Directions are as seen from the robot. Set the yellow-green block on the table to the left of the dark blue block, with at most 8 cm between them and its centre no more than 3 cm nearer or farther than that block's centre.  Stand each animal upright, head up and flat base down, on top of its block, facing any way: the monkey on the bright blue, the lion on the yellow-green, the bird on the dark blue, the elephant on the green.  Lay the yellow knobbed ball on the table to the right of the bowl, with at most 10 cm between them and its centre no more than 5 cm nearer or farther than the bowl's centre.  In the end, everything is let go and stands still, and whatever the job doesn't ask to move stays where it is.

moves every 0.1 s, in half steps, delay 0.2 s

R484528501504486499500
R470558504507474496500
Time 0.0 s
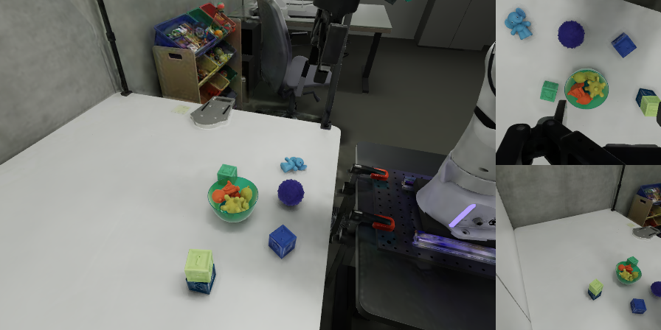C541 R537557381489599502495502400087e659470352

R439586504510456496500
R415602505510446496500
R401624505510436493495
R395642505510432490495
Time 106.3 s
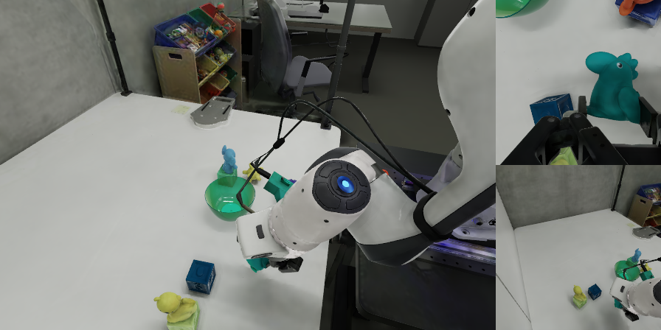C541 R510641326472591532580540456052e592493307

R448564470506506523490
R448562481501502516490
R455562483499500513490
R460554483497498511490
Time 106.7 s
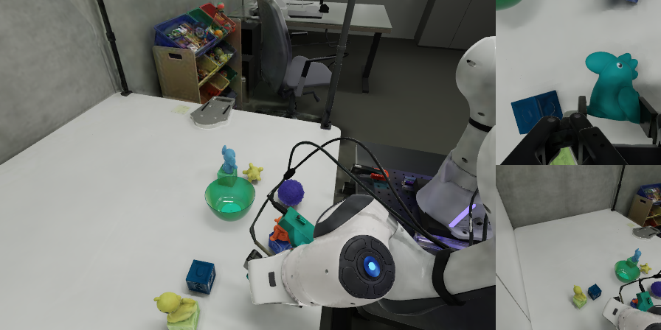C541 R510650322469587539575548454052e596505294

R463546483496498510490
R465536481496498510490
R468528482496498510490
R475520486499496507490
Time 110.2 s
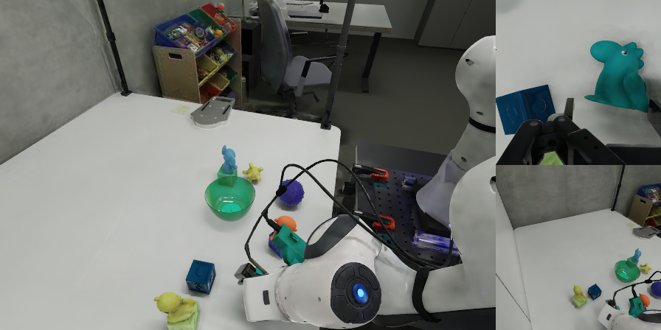C541 R506658320465585538575550456074e594514290

R514442492480512494500
R504454513469520489500
R498464527458528483500
R494474534449534474500
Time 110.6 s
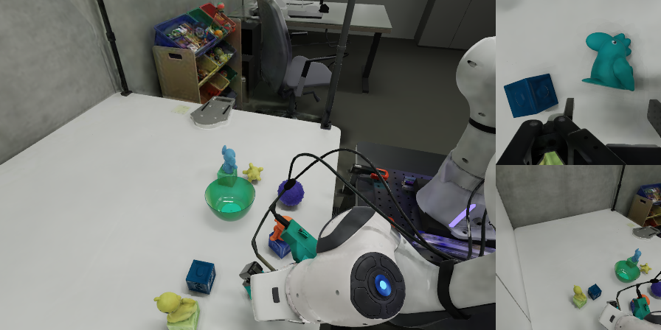C541 R509651316466587535574548452074e596505294

R487472527456526479500
R482470527455526477500
R486470517465520481500
R497482517462524476500
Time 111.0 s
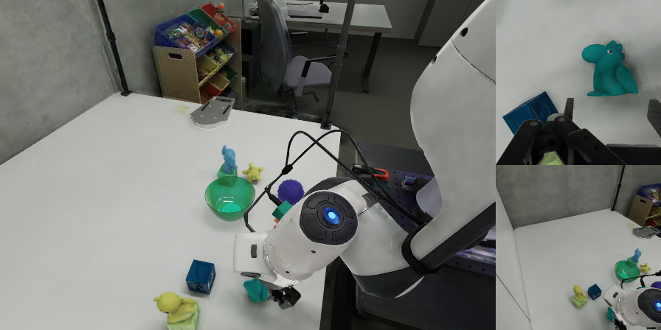C541 R507648322480596518566527430074e581494316

R500488514469520477500
R499492521462524470500
R499494518469520474500
R504504524461528463505
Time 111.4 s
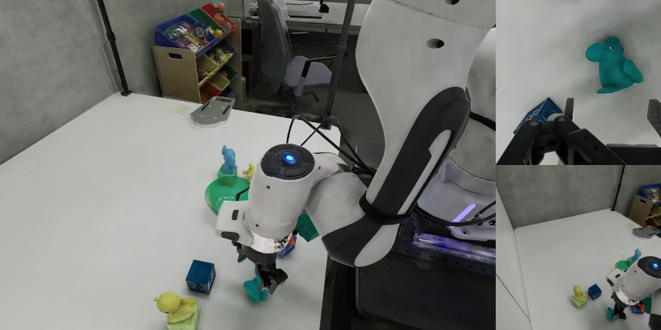C541 R506646324488599504559510420074e573488334

R510514530453534453505
R506512531446540443507
R493510533442542442500
R484512524445544442500
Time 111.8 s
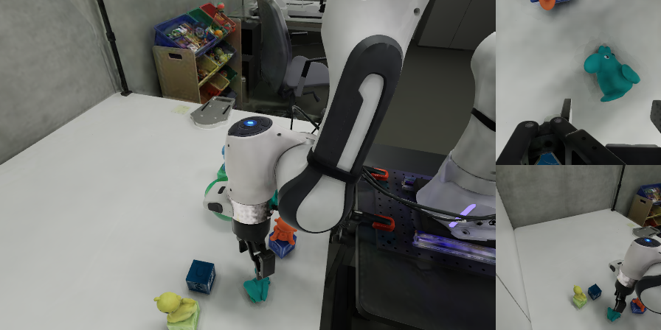C541 R507644331508598483541481411079e568489354

R480514514449542443500
R482516499458534452500
R482518490466526460500
R487516482477514474500
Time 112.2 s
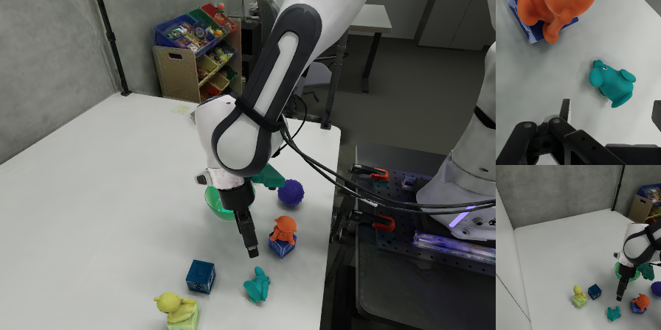C541 R506643338525589461516457411080e565493368

R492514477486504486500
R497510475490502493500
R501508476493500493500
R504506479493502493500
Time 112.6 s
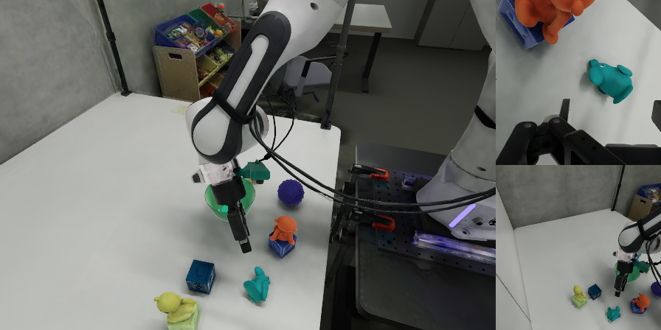C541 R504644340531582452505448415080e561499373

R504508482493502493500
R504508482493502493500
R501508484494502494500
R500508489
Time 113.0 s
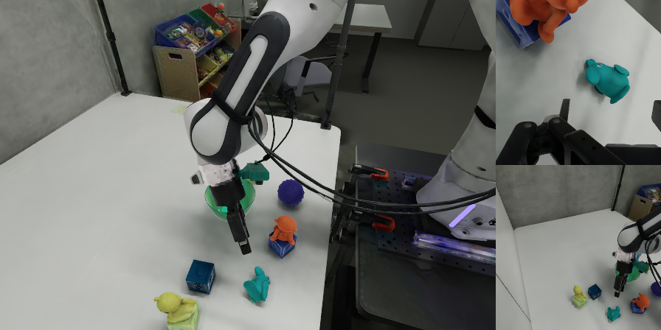C541 R504644339532581451505447415080e561499373

R499506493
R499502496
hold
hold
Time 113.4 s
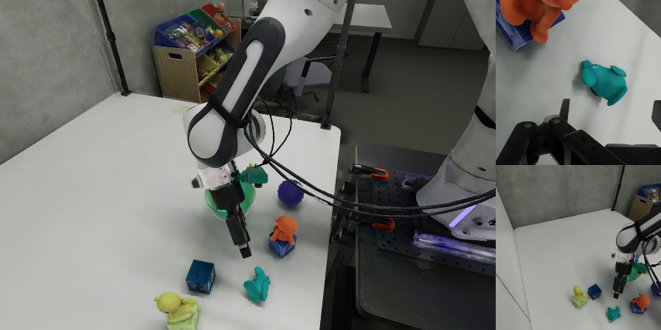C541 R504645337533579449503445417080e559501373

hold
R503498503
R503498503
R503498503
R503498503
R503498503
R503498503
R514518492500504503500
R526540480500506506500
R533556470501508507500
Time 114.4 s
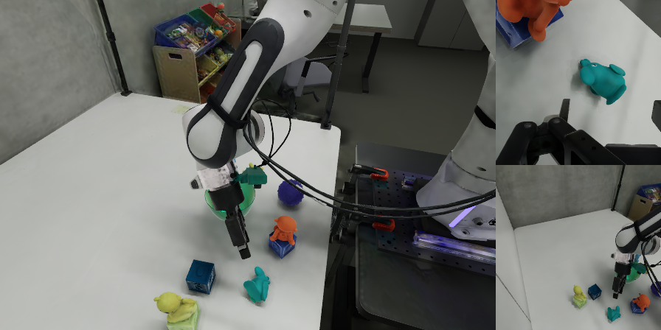C541 R504645336533579449503445417080e559502373

R533568465503506508500
R526566463503502508500
R519562465501500510500
R509552472500498508500
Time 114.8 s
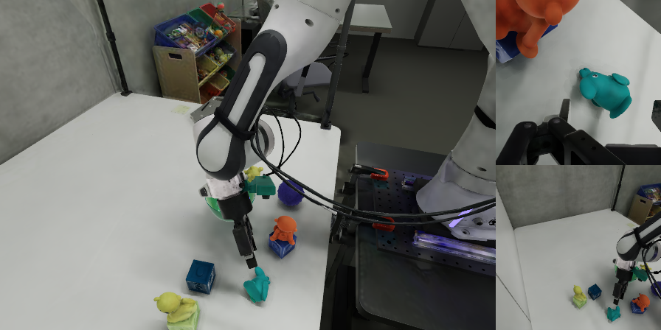C541 R509652332531580448499446416080e558503372

R501542479500498508500
R496534484500498508500
R490528487499500510500
R489516491499498507500
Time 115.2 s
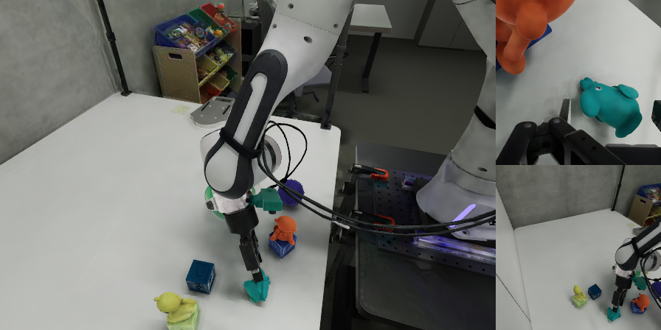C541 R511657329530580449499446416080e556506371

R490506496499496507500
R489504497499496507492
R492506497499496507492
R492506497499496507494
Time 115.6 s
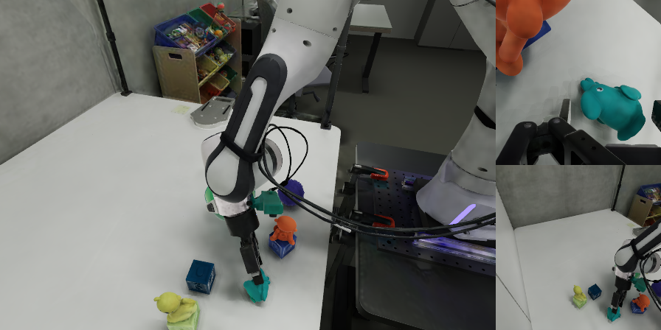C541 R511658328530580449499446416078e556506371

R493506496499496507500
R493506496499496507500
R493506496499496507500
R493506499
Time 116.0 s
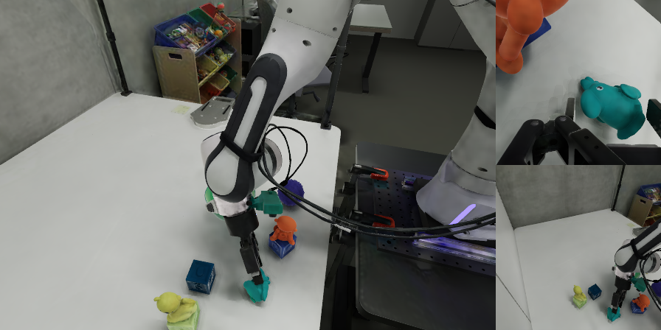C541 R511658328530580449500446416072e556506371

R496506499
R497506500
R500506500
R501504501499502499460
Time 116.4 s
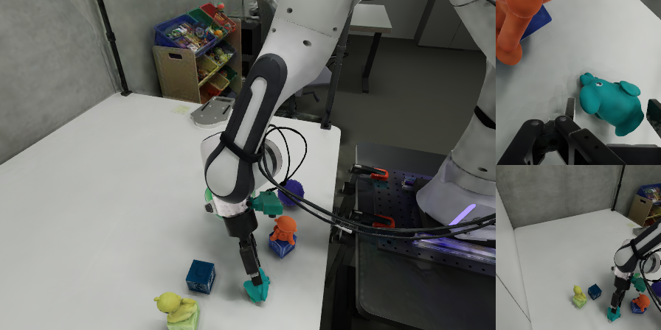C541 R510658328528581449503446416072e556507371

R501502501499502499460
R500500503499502499460
R501500504501502499460
R501502504501500499460
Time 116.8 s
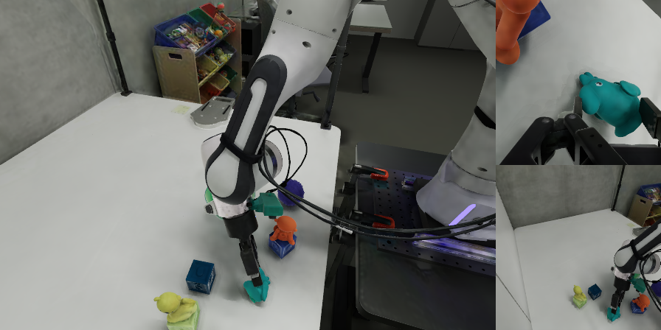C541 R510659327528581448502446416058e556507371

R501502504501500499460
R501502504501500499460
R501502504
R501502504
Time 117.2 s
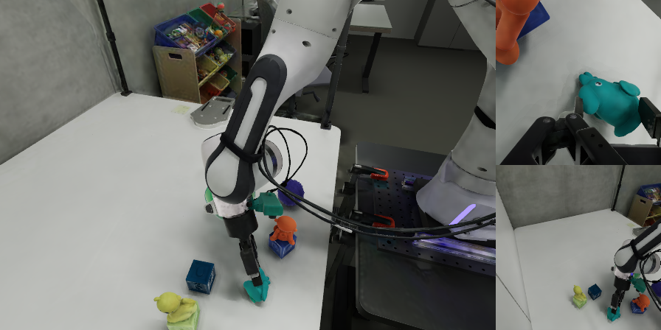C541 R510659327528581448502446416058e556507371

R501502504
R501502504
R506488503500502497490
R507472501501504496490
R507450501500504494490
R507428499500504494490
R508408497
R511396494
R513416496499500499490
R513440499500496500490
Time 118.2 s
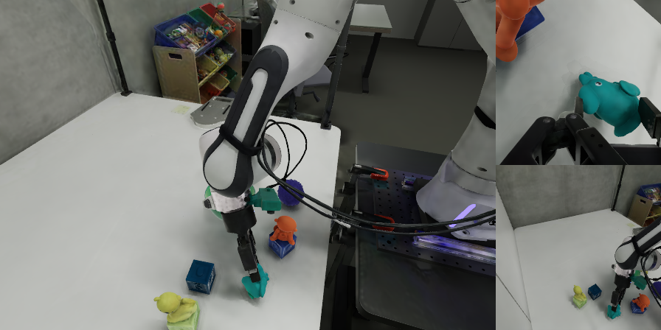C541 R509654328528581448500446416058e557504371

R516462496
R517472494
R516476493
R516476493
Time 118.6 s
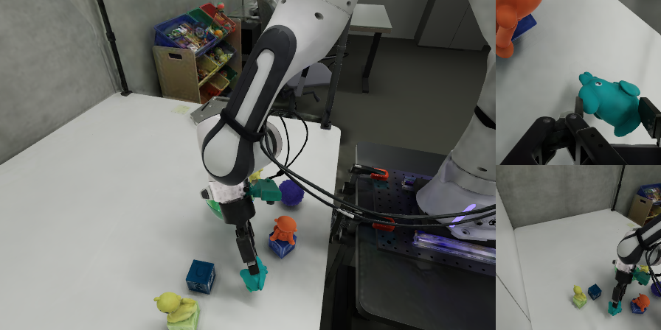C541 R508648329527581449501446416058e560499371

R513474493
R513474493
R511476494
R509480494
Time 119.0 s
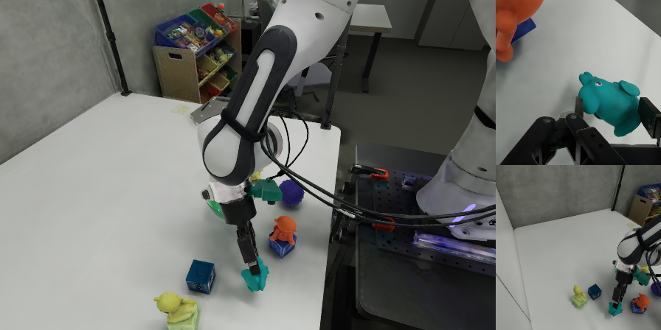C541 R509648329528581449501446416058e560499371

R507486496
R504494496
hold
hold
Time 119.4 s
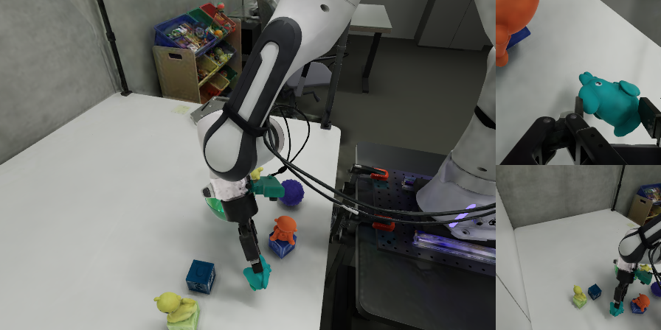C541 R510645328529581449502446416057e562497370

R497504500
R496504501
R496504501
R497504500
R496504499
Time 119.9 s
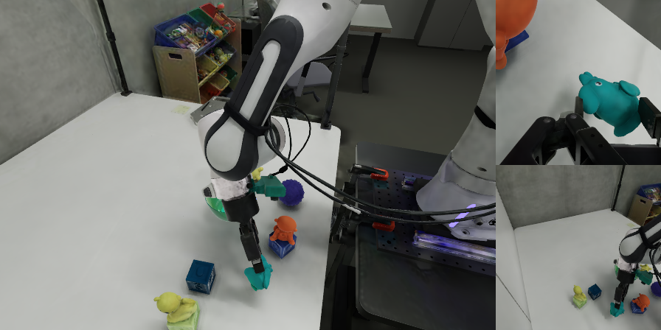C541 R510645328529581449502446416057e562496370

R497504497
R496504499
R497504500
R497504500
R497504500
R486500506511496511490
R473496510523490523490
R462488507537480537490
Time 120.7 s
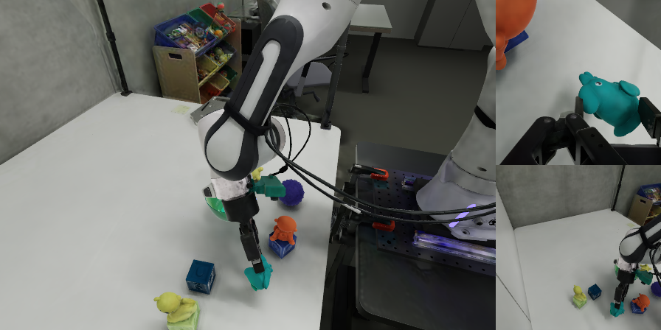C541 R510645328529581449502446416057e562496369

R460476500548472545490
R462464496556464551490
R462454496563460553490
R462450498566456550490
